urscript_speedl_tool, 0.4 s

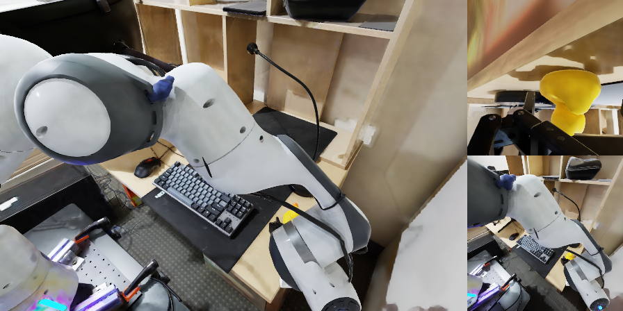R 172 616 404, 3 53 85, -100 -2 4, 89. Camera 643, -1 65 76, 100 1 0

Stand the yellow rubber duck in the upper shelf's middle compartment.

speedl(in_tool([0.001, 0.000, 0.001, 0.00, 0.00, 0.00]), a=5)
rq_move(116)
